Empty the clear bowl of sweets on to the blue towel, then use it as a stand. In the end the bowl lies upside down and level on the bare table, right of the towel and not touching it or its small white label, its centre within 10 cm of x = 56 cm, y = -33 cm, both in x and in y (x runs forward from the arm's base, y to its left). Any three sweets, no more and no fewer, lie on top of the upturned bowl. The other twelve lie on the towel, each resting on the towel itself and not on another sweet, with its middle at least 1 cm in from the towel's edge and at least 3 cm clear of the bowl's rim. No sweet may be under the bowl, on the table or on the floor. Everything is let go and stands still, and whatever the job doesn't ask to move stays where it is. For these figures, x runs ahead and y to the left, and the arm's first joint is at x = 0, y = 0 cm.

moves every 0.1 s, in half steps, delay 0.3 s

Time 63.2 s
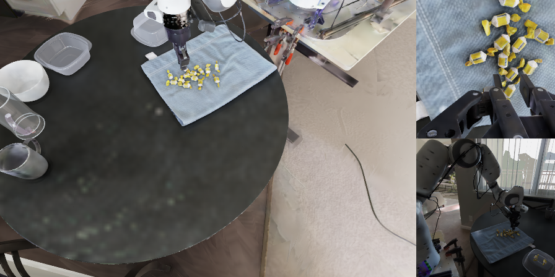C564 R478657399500600500533500405028e556523457

R509538504
R507528502
R506522500
R506518500
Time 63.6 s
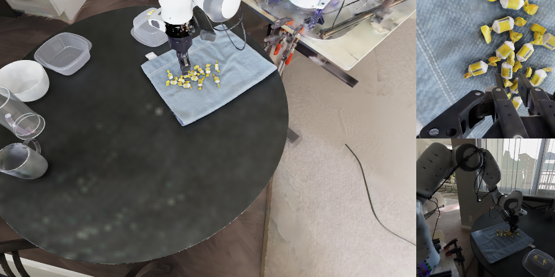C564 R479666400500600500529500404024e553527455

R504518499
R504520499
R504518499
R503512497
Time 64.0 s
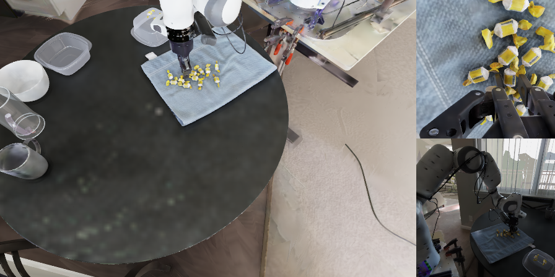C564 R480669400500600500529500404024e552529454

R501506498
R501502496
hold
hold
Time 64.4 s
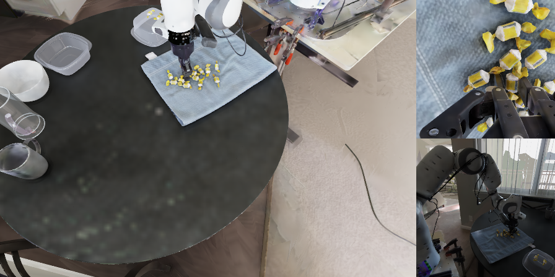C564 R480672401500600501529501404024e552530454

hold
hold
hold
hold
hold
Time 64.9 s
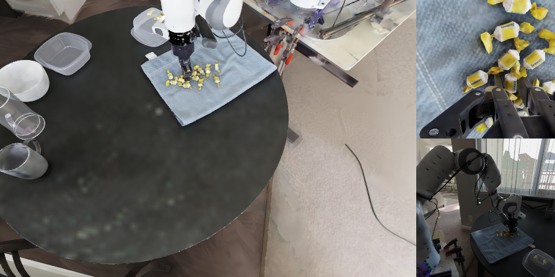C564 R480672400500600501529501404024e552530454

R500500500500500500477
R500500500500498500477
R500498502500498500480
R500498502500498500487
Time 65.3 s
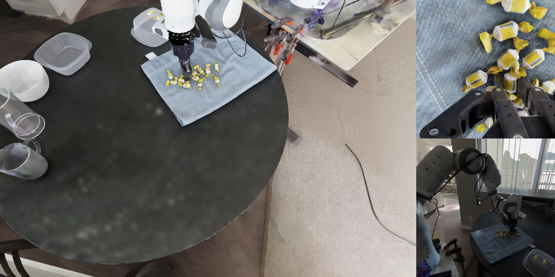C564 R480672400500600500528500404022e552530453

R500464502500498500487
R500430502500498500487
R487402532500490498490
R478382567501482498490
R471372600503476495490
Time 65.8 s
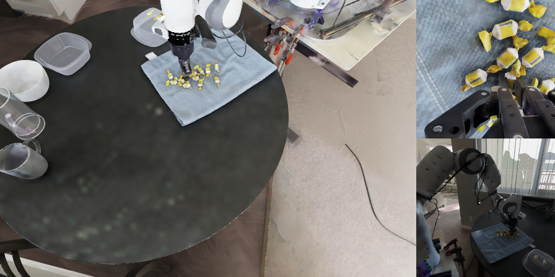C564 R479671400499600500528500404014e552530454

R472374620502472493490
R476376628502470493490
R482380626502468493490
R487382621502466493490
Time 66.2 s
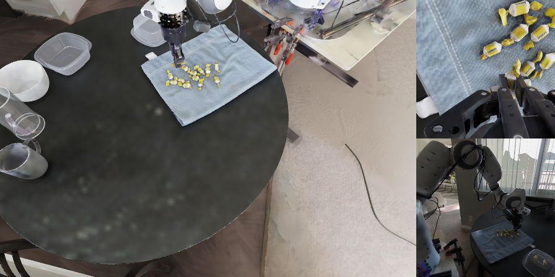C564 R472658405497600499534500406014e554524459

R490384618503466495490
R505416585503474495490
R520446555503482495490
R530474530503486495490
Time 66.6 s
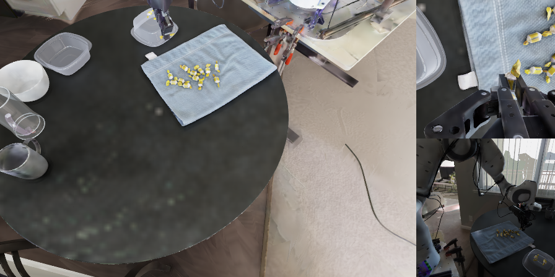C564 R463642422498600499545501411014e556516468

R535488516503490495490
R533490516503492495490
R525488516501494496490
R514484515
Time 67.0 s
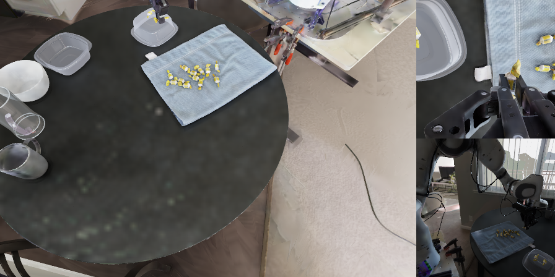C564 R461635429498600499551500414014e558512473

R505488513
R500494508
hold
R498504499
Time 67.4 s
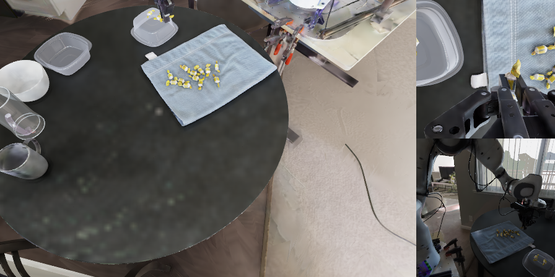C564 R465634430500600499553499415014e559511474

R497504497
R495504497
R495504497
R493504498
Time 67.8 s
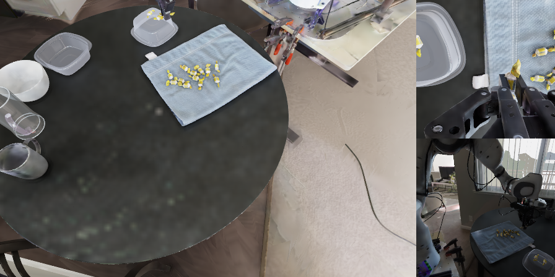C564 R465633431500600500554500416014e560510475

R493504498
R493504498
R493504498
R493504498
R476516518500490500490
R458528539500478502490
R449534550500474502490
R438540559500468502490
R432542558499466502490
R432540550499466502490
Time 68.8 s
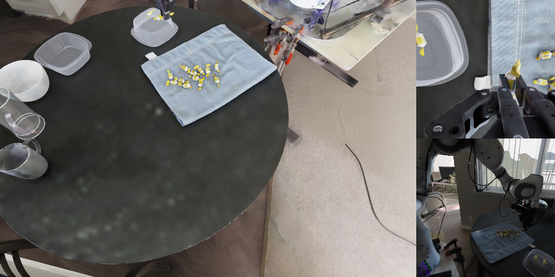C564 R464635434501600500558500419014e559511475

R430540551497466503490
R430542549497464505490
R433540546497466505490
R431540546497466505490
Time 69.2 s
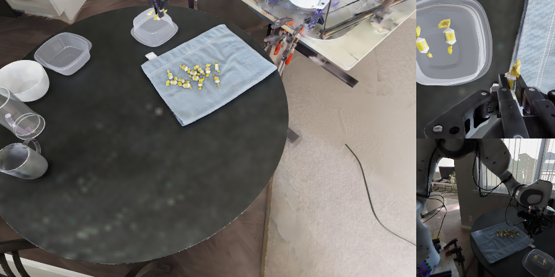C564 R456640445502600501570500429014e553515478

R435538543497466505490
R437536538497468505490
R445528526497474505490
R458532513497484505490
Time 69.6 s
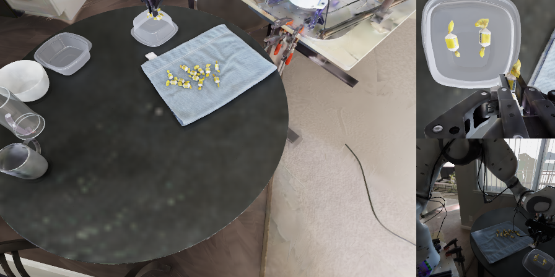C564 R449646454502600502581499441014e547520481

R468532502497490505490
R474532496497494505490
R478530493497496505490
R478526495497496505490
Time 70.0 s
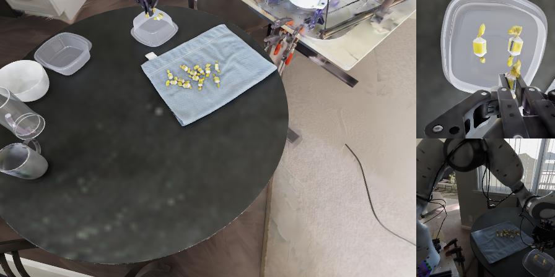C564 R444651460502600501587499450014e542524483

R478524495497496505490
R479522497497496505490
R479520497497498505490
R479518497497498505490
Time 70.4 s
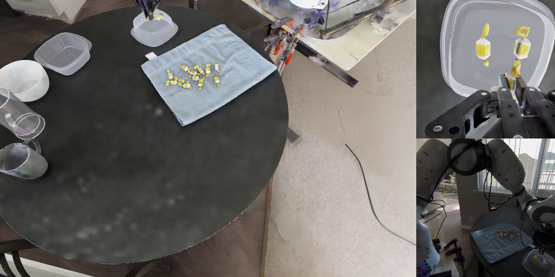C564 R443655460502600501587499451014e540527483

R481512497497498505490
R482508494497498505490
R482504494497496505490
R482502492497496505490
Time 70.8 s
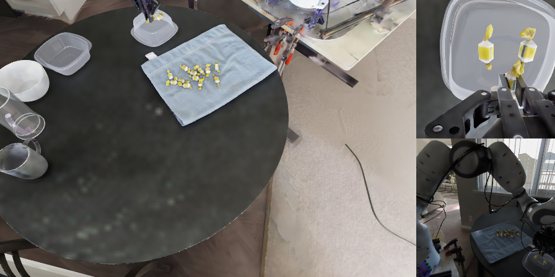C564 R442657461502600501587499451014e539529483

R484502494497496505490
R484502494497498505490
R488502495
R491502496
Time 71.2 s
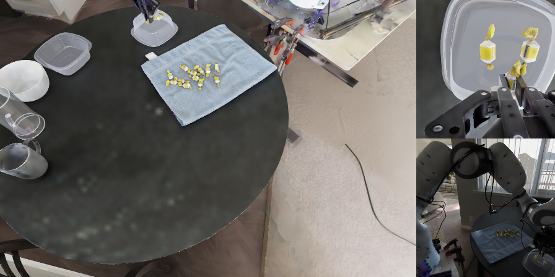C564 R442658461502600501587499451014e539529483

R495502497
hold
hold
hold
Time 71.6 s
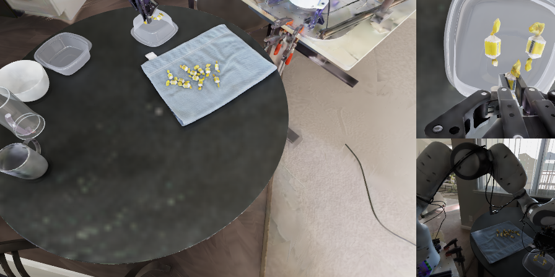C564 R440658460500600500588500452014e538530483

hold
R502498500500500500515
R502496500500500500515
R502468500500500500515
R502438500500500500506
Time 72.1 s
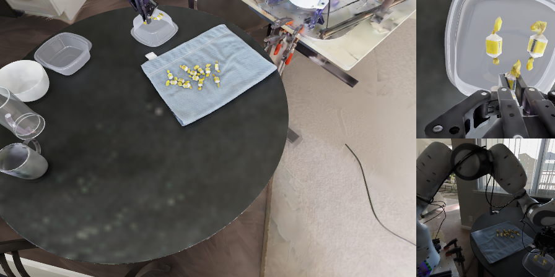C564 R440658460500600500588500452014e538530483

R515396486500510500500
R532362473501520498500
R550338461501530496500
R563330453500536494500
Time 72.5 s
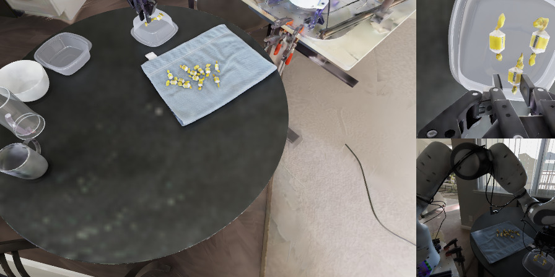C564 R438655459498600500588501452029e539529483

R564378466502528493500
R568384468502530491500
R571384470502534491500
R572370467500538492500
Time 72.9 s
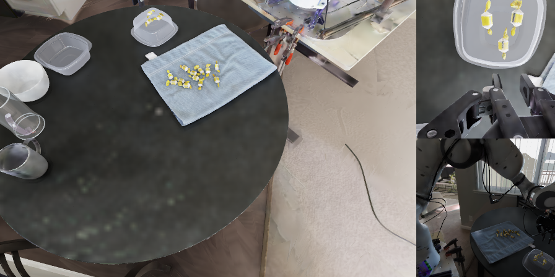C564 R438634454496600499582503444029e546521482

R571352462500540494500
R562388474500532494500
R550430487500522494500
R539472500500514492500
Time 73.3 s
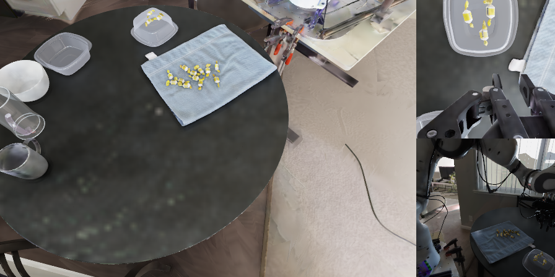C564 R443617447497600500574502433029e553513482

R533496506500512492500
R531504507500510492500
R530502503500510492500
R525500500500506494500
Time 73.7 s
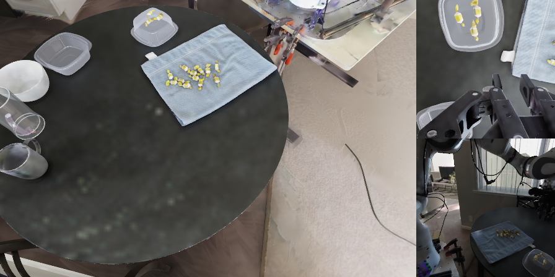C564 R446605444497600500569502428029e559509481

R518496499
R513492501
R509492502
R505494503
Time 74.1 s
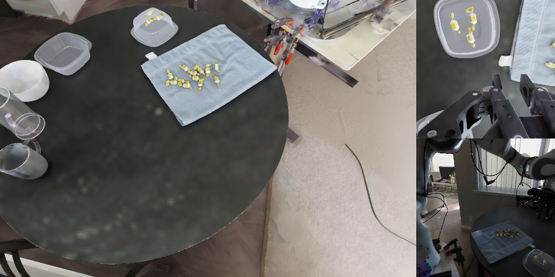C564 R448607445500600500567500426029e559509481

R502496501
hold
hold
hold
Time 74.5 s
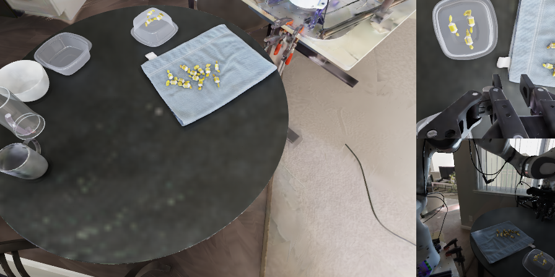C564 R450606445500600500566500425029e560508481

hold
hold
hold
hold
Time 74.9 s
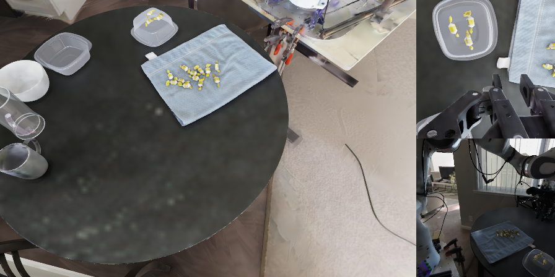C564 R450605445500600500566500425029e560508481

hold
hold
hold
hold
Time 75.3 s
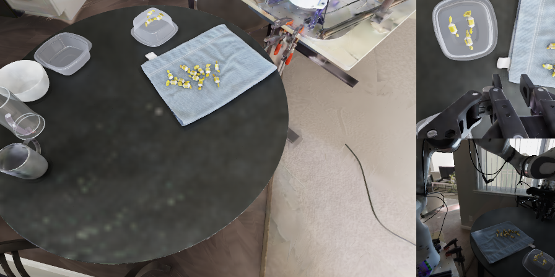C564 R450605445500600500566500425029e560508481

hold
hold
hold
hold
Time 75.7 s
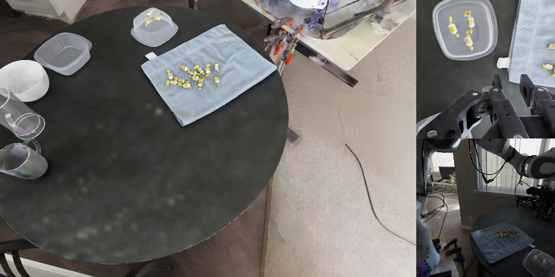C564 R450605445500600500566500425029e560508481

done
